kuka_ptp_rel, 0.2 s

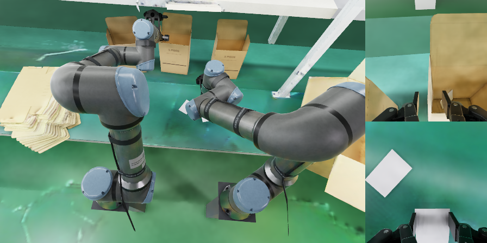R joints -53 -97 -124 -49 90 21, 442 -123 63, 1 0 -100, 25 -97 1, 52. L joints -88 -112 -100 -13 86 4, 753 150 236, 71 -5 -70, -8 -100 0, 40. Camera -120 -22 955, 47 1 -88, 7 -100 2

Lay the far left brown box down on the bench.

R: GRIP(41.7)
L: PTP_REL {A1 1.94, A2 6.69, A3 -7.85, A4 1.14, A5 -0.71, A6 0.68}
L: GRIP(40.5)
